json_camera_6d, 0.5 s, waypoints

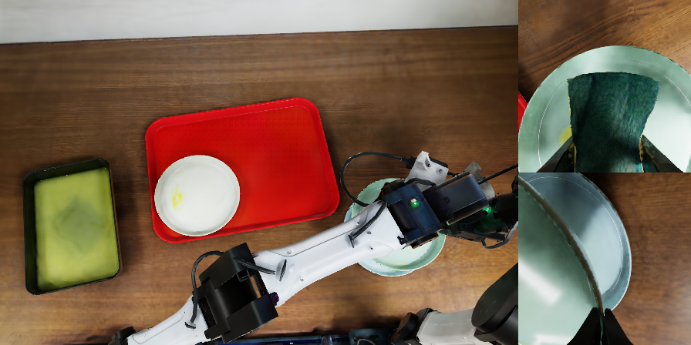R 360 108 832, -34 32 88, 93 23 28, 4. L 261 61 786, 23 -6 97, 90 40 -19, 36. Camera 909, 0 -36 -93
{"right": {"position": [0.360, 0.108, 0.832], "rotation": [0.111, -0.920, 0.375, 0.932, 0.228, 0.282], "gripper": 0.004}, "left": {"position": [0.261, 0.061, 0.786], "rotation": [0.380, -0.914, -0.143, 0.896, 0.402, -0.191], "gripper": 0.036}}

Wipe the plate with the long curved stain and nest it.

{"right": {"position": [0.360, 0.108, 0.832], "rotation": [0.111, -0.920, 0.376, 0.932, 0.228, 0.281], "gripper": 0.000}, "left": {"position": [0.254, 0.081, 0.847], "rotation": [0.420, -0.906, -0.058, 0.895, 0.424, -0.140], "gripper": 0.032}}
